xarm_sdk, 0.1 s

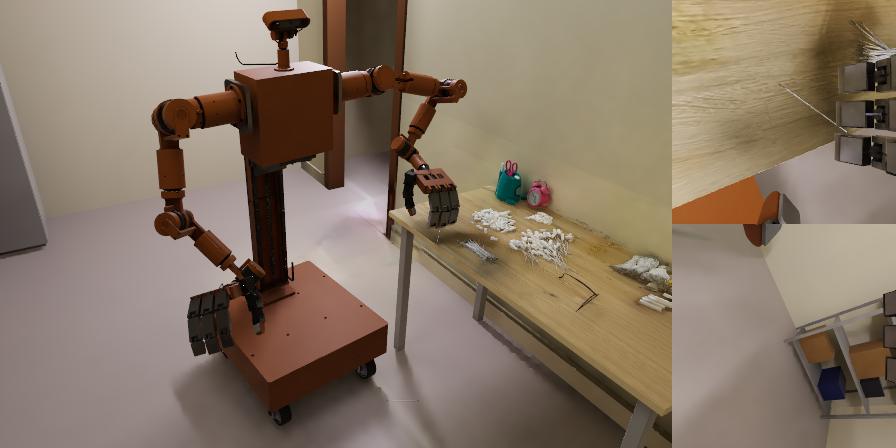R 505 -447 17, 58 15 -80, -16 98 7, 114, tips -129 -30 147, -226 -162 111, -205 -196 107, -176 -221 95. L 330 402 64, -23 -6 -97, 88 41 -23, 69, tips -134 55 132, -161 132 128, -139 161 124, -111 184 113. Base. Camera 1586 -911 987, -71 52 -47, 59 81 0
right.set_servo_cartesian([505.3, -446.6, 16.7, 175.3, 36.7, -173.5])
right.set_gripper_position(850)
right.move_thumb(-128.9, -29.7, 147.4)
right.move_index(-226.0, -162.1, 111.4)
right.move_middle(-205.2, -195.8, 106.9)
right.move_ring(-176.4, -221.1, 94.8)
left.set_servo_cartesian([329.8, 402.0, 64.2, -166.5, -2.4, 114.2])
left.set_gripper_position(483)
left.move_thumb(-133.6, 55.2, 132.2)
left.move_index(-161.3, 131.8, 128.3)
left.move_middle(-138.7, 161.0, 124.4)
left.move_ring(-111.0, 183.9, 113.2)
base.move(0.0, 0.0, 0.0)

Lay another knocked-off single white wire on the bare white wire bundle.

right.set_servo_cartesian([505.3, -446.5, 16.4, 175.4, 36.7, -173.5])
right.move_thumb(-128.9, -29.8, 147.3)
right.move_index(-225.5, -161.8, 111.9)
right.move_middle(-205.0, -195.7, 107.1)
right.move_ring(-176.3, -221.1, 94.9)
left.set_servo_cartesian([333.2, 403.2, 54.7, -166.8, -2.4, 114.1])
left.set_gripper_position(476)
left.move_thumb(-133.9, 55.3, 132.0)
left.move_index(-161.3, 131.8, 128.2)
left.move_middle(-139.1, 161.2, 123.7)
left.move_ring(-111.3, 184.0, 112.5)
